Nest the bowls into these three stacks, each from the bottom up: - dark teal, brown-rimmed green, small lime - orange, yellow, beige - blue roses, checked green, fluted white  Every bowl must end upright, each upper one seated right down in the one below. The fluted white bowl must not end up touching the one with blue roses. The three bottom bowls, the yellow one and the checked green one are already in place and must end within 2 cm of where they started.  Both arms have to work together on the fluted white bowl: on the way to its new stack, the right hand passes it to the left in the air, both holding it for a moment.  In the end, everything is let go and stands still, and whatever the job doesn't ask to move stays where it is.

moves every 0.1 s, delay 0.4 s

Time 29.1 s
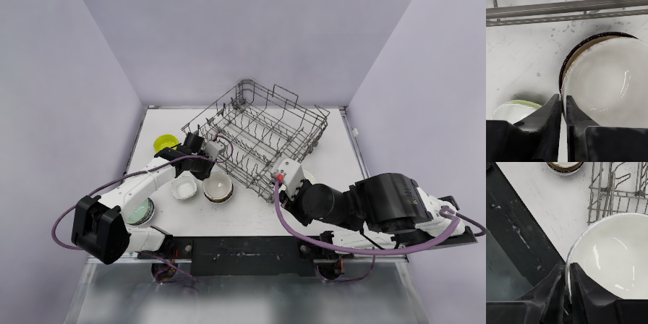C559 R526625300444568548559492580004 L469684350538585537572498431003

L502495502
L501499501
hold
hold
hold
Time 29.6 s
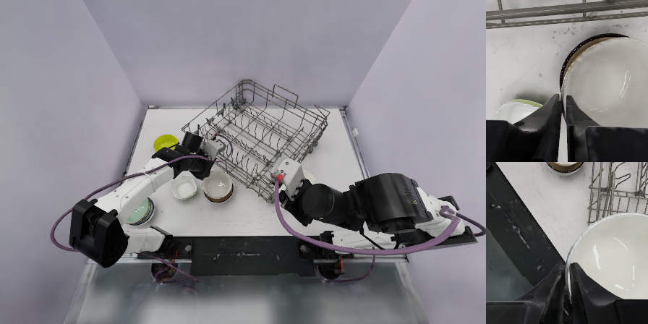C559 R526625300444568548559492580004 L469681350539583539572499431003

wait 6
L500488500
L499474500
L489462500500497499498
L479457498500494499498
L464467493497490499498
L455475490496488499498
L453481489496488499498
L468489489496493499498
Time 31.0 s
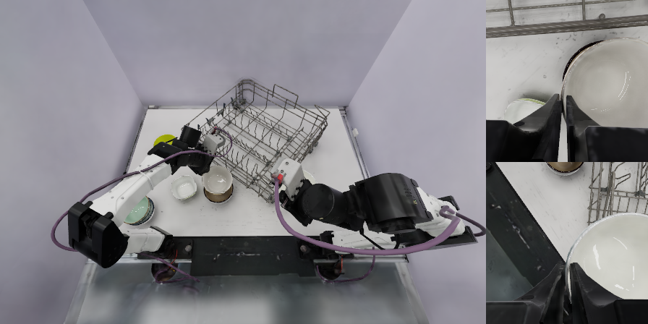C559 R526625300444568548559492580004 L469673352540581542573500431003

L470489493497493499498
L469488496497492498498
L461485500498489497498
L469488500499491498498
L471490501499492498498
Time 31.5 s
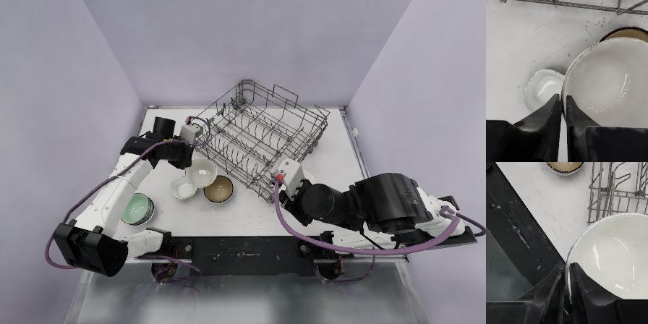C559 R526625300444568548559492580004 L453664352533582547583498445003

L470493503498491497498
L463492506498488496498
L470494507498490497498
L472498509498491497498
L472500511497491496498
